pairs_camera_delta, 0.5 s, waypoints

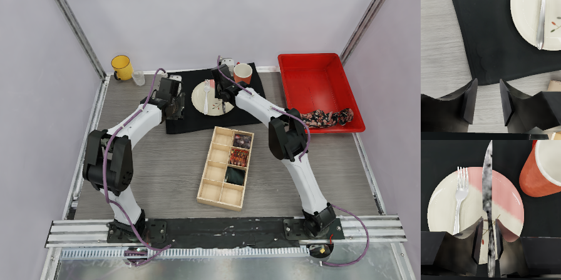R 51 -216 1076, -5 -40 92, 100 -4 4, 18. L -143 -109 982, 4 -21 98, 100 6 -2, 34. Camera 911, -2 -48 -87

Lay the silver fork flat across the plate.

R: position x=+6 y=+27 z=+32 rotation rx=-4.2 ry=+1.6 rz=-2.0 grip=-18 | L: position x=-2 y=-16 z=-14 rotation rx=+3.7 ry=+0.8 rz=-0.6 grip=+1
